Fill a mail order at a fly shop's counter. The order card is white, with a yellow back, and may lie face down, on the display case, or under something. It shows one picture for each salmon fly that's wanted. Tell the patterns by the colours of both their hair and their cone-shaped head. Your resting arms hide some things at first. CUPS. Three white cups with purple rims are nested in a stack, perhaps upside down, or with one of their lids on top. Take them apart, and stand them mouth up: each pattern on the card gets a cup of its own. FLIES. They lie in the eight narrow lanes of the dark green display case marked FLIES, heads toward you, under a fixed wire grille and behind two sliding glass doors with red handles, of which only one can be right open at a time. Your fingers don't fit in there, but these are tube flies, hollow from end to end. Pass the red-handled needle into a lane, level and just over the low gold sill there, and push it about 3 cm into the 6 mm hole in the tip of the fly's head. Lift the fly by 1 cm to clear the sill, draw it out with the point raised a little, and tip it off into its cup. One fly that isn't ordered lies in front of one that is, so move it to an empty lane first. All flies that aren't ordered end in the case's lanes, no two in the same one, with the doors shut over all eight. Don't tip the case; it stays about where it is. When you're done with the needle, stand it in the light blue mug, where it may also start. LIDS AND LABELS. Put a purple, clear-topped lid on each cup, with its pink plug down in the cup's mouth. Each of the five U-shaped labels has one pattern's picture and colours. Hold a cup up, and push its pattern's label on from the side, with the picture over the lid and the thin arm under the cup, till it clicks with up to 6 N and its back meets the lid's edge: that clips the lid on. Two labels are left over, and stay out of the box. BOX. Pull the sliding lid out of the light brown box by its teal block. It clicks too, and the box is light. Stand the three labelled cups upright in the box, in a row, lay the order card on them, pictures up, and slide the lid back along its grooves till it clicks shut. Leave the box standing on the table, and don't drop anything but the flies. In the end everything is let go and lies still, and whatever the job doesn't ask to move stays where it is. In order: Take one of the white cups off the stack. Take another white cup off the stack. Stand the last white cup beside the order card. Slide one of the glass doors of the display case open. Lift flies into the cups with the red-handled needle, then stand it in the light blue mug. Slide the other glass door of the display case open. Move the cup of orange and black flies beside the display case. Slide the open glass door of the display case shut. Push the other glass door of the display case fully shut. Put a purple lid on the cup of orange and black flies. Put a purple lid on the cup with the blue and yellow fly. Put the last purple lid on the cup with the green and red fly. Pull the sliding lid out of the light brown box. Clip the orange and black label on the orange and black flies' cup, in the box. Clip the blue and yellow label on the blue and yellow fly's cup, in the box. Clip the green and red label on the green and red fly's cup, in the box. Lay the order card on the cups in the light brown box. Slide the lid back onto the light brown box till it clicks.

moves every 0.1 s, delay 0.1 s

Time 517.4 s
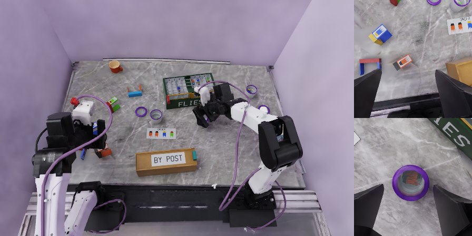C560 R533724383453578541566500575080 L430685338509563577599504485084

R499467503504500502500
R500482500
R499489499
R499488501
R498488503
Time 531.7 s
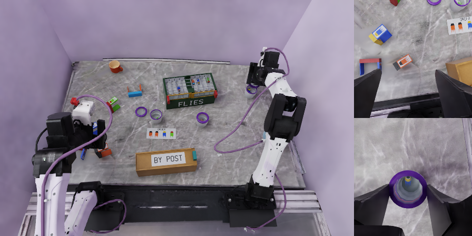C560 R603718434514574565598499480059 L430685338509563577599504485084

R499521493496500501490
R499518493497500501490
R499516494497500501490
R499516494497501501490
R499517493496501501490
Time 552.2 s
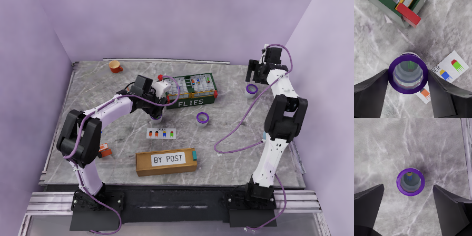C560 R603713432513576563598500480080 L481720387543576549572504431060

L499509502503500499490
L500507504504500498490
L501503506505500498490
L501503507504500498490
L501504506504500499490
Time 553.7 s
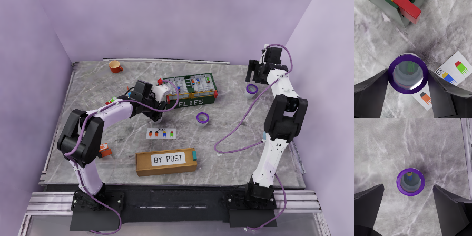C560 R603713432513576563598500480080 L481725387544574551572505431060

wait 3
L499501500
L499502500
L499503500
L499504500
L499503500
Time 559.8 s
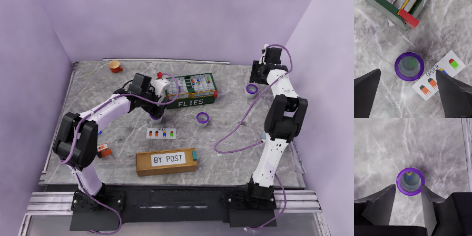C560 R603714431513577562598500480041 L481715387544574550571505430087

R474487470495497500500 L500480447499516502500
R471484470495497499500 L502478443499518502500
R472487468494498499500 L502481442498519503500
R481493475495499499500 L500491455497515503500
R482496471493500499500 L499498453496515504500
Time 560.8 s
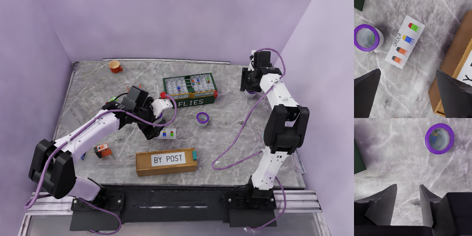C560 R584707412508583555599499488038 L481705357555577533544506410087

R475496459490500499500 L497511442496518504500
R479498464491500499500 L497509451497515503500
R478497462491499499500 L498508454497515502500
R478497460491500498500 L497511454497514503500
R475497455489499498500 L497515449497516503500
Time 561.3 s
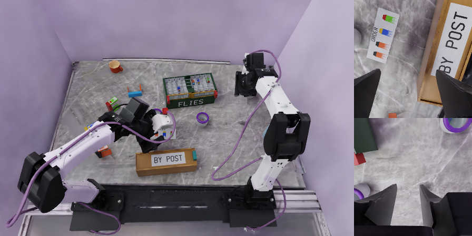C560 R575705401506587549600499491038 L481708342557579522528506404087

R479497463491500498500 L497512457497513503500
R480498463491500498500 L496510465497511502500
R481501461490501498500 L496508470498509502500
R477503455489500497500 L496511468497510502500
R482502462490500498500 L496509472497508502500
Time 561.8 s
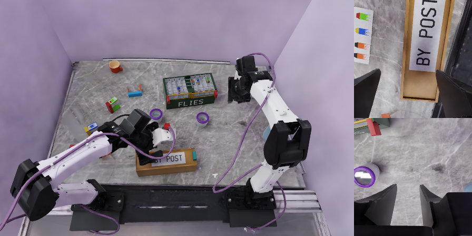C560 R566702391504590544600499494038 L481711332558580514517505402087

R482502462491500497500 L496506480498506502500
R483504461490501497500 L496505487498504502500
R478506455489500497500 L495505489498503502500
R482506462490500497500 L495505489498502502500
R483506462491500497500 L495505490498502501500
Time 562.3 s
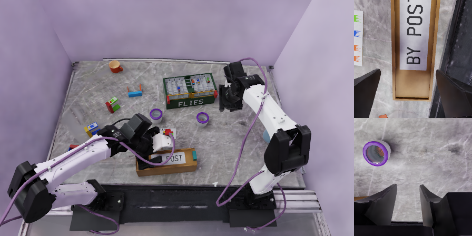C560 R555702379502593537600499498038 L481712329558580512513505401087

R484507461491501497500 L496504491498502501500
R479509455489500496500 L497502494
R484507463491500496500 L499500497
R485507464491501496500
R486509462491501496500
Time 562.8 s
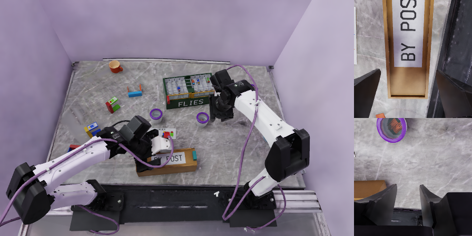C560 R545703367500595530600499502038 L480713326557581509511503401087

R481510456490500496500
R486508463491500496500
R487507463491501496500
R486507462491501496500
R481508456490500496500
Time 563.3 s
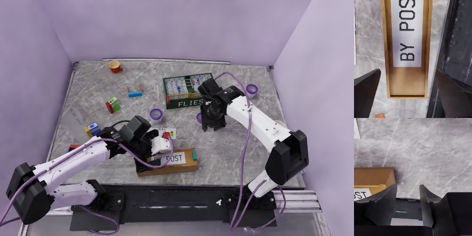C560 R536706356500597523600499505038 L480713326557581509511503401087

R486507462491500496500
R488507465491501496500
R490507467491502496500
R489508465490501496500
R489508466490500496500
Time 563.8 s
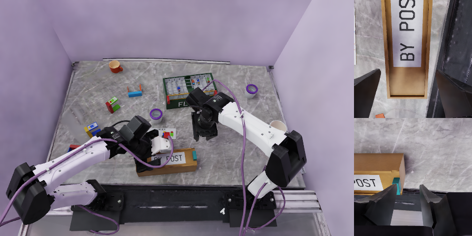C560 R528706346499598519600500507038 L480713326557581509511503401087

R495508473491501495500
R498509477492501495500
R499509480492501495500
R499509481492500495500
R500510481492500494500
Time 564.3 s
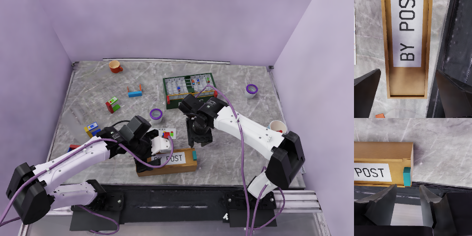C560 R523707340497599515600501508038 L480713326557581509511503401087

R501510482492500494500
R500510482492500494500
R501509483493500494500
R502509485493500494500
R504508487494500494500
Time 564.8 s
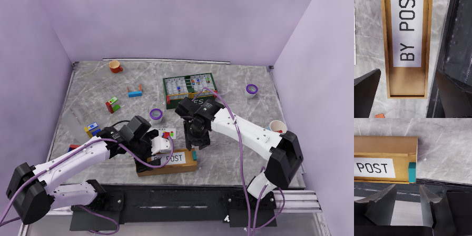C560 R521707337497599513600501509038 L480713326557581509511503401087

R506508490494500494500
R506508490494500494500
R506508490494500494500
R506508490494500494500
R506507492495500495500
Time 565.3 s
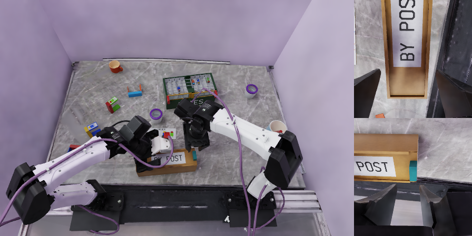C560 R521708336499599511600500508038 L480713326557581509511503401087

R504503494497500496500
R503500497
hold
hold
R499499502
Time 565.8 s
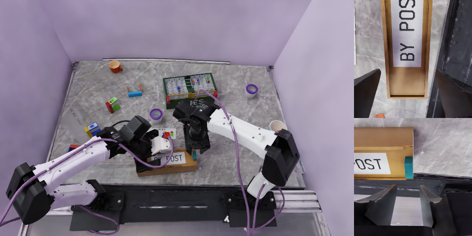C560 R522710333503600507600496508038 L480713326557581509511503401087

R499499502
R499499502
R499499502
R499499502
R499499502
R499499502
R499499502
R499499502
R499499502
R499499502
R499499502
R499499502
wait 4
R500508502 L499505501
R500516502 L498510503
R501523502 L498514503
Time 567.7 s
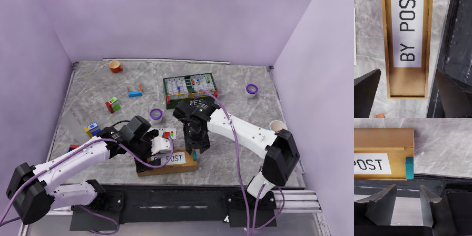C560 R521709334502600509600498508038 L480713326558581509511503401087

R504529500 L499515502
R505532499499501498500 L500515503
R504531501 L501516503
R504524501 L501513503
R504516501 L501514503
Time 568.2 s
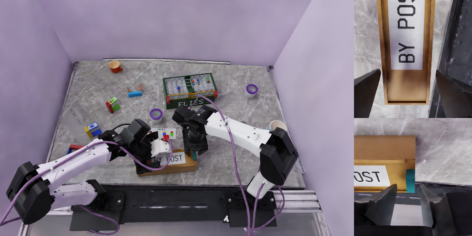C560 R521718335502600509600497508038 L479719326557581509510504401087

R504510499 L501514503
R505507498 L501514502
R507507496 L501514501
R508507496 L501512502
R507506496 L501512502
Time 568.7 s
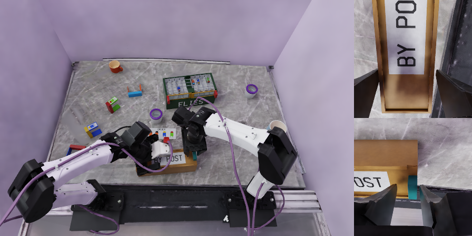C560 R521720335502600509600497508038 L479723326558581509511504401087

R504503498 L501512502
R502501500 L501512501
L501509501
L500506501
L500504501
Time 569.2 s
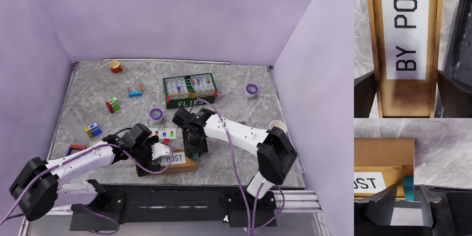C560 R522721334503600508600496508038 L479726326558581509510504401087

L500504501
L499504500
L499504500
L499504499
L499503499
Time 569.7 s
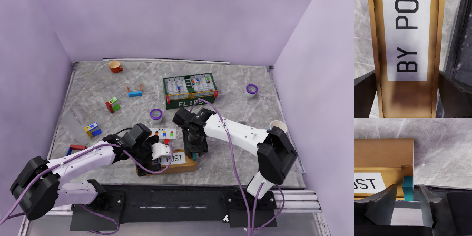C560 R522721334503600508600496508038 L479726327558581509510504401087

hold
hold
hold
hold
R500500500500500501463 L500499501501500500460
R500500500500500501463 L500499501501500500460
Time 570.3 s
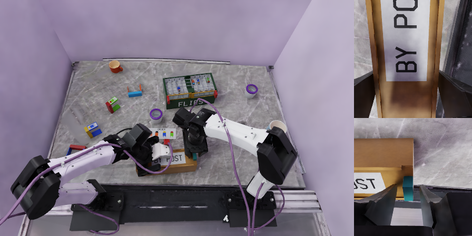C560 R522721334503600508600496508026 L479727327558581509510503401078

R500500500500500500475 L500499501500500500460
R499499499500500501487 L500499500500500500460
R499499499500500501487 L500499500500500500460
R499499499500500501487
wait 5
R505500500
R511500501
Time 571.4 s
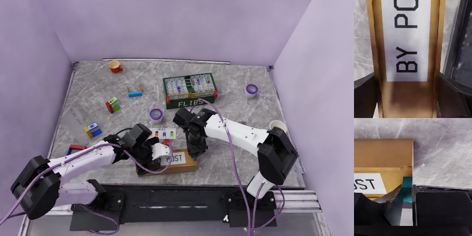C560 R522721335503600509600497508014 L479727327558581509510503401077

R517500501
R521500502
R534500504
R546500505499499496490 L497501498
R546500505500499495490 L496502497499499503490
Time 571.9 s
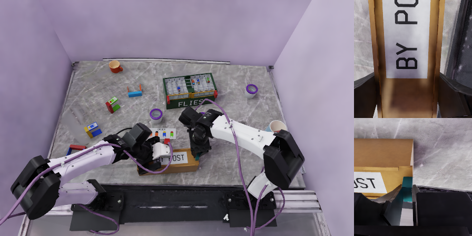C560 R528721335498600508600502507014 L480726327560580509509505401077

R549500505500499494490 L496502497499499503490
R545499506501498496490 L495502497499499503490
R538499505501498497490 L495502498499499503490
R541498505500498497490 L495503498499499503490
R541498506501498498490 L497502499
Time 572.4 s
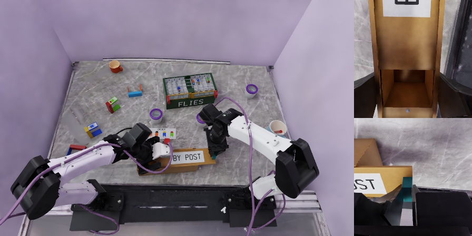C560 R543721336501600508600499506014 L480726327559580509510504401077

R536498505 L498501500
R538498505 L498501500
R539498506
R534498505
R536498505
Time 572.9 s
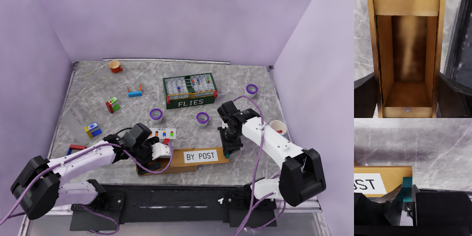C560 R558721338502600508600497506014 L479726327558581509510504401077

R537498506
R533498505
R535498506
R535498507500496500490
R531498506500497500490
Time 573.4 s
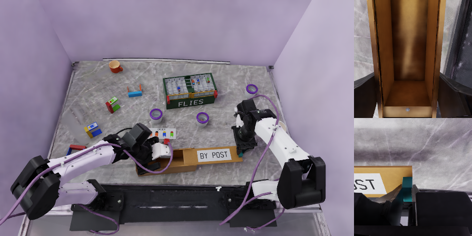C560 R574721339503600508600497505014 L479727327557582509511504401077

R527499506500497500490
R523499506501496500490
R516499506501496500490
R515499506500496500490
R513499506500495500490
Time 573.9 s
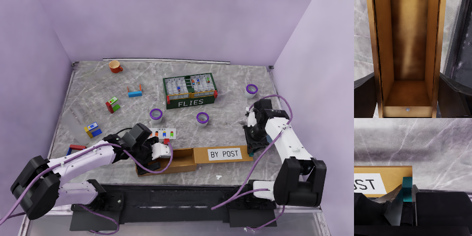C560 R582721339503600508600496504014 L479727327557582509511504401077

R515499506500496500490
R513498506500496500490
R510498507500496500490
R509498507500496501490
R510498508500497501490
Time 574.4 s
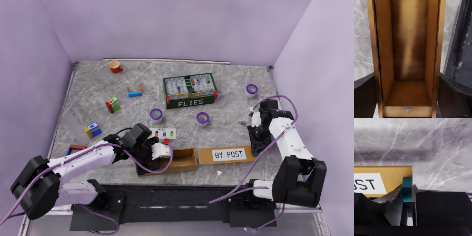C560 R587721339504600508600496505014 L479727327557582509511504401077

R510497508
R509496509501497501490
R505495509501497501490
R503495510501497501490
R501495510501497501490
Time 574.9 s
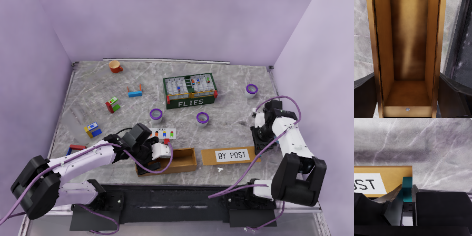C560 R590722339504600507600496505014 L479727327557582509511504401077

R501495510502497501490
R500495510
R500494510
R500495509
R499497505
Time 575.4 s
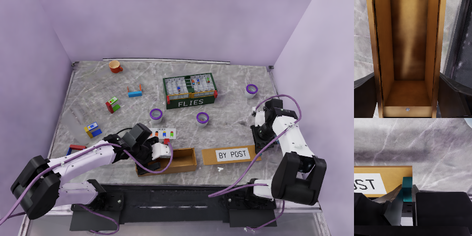C560 R591721341504600508600495507014 L479727327557582509511504401077

R498500501
R498501499
hold
hold
hold
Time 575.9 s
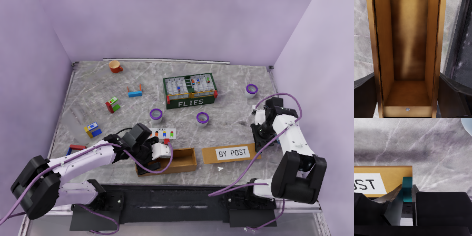C560 R590721342503600509600496508014 L479727327557582509511504401077

hold
hold
R498510506499497499490 L501499500500500499514
R497520514499493499490 L501499500500500499511
R495532522499489499490 L501500500500500499511
R495538527500486498490
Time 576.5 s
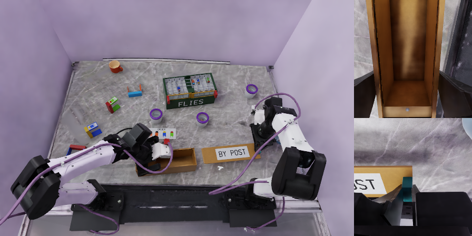C560 R590723343502600507599497510014 L479727327557582509510503401086

R495532523502487498490
R496532518502489498490 L500489501
R498530513503492498490 L500481501
R498529509502493498490 L500475501
R498523504501495499490 L501471503
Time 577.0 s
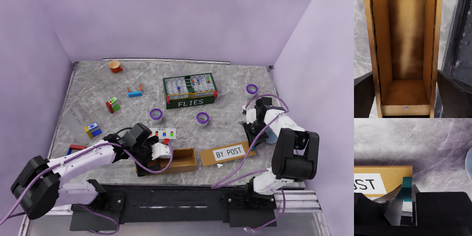C560 R589735351502600507598497521014 L479725326557582508510502401087

R498515502501496499490 L500473502
R498510501501497499490 L498479500
R497508498 L497482499
R497509495 L497484499
R497509494 L498483500
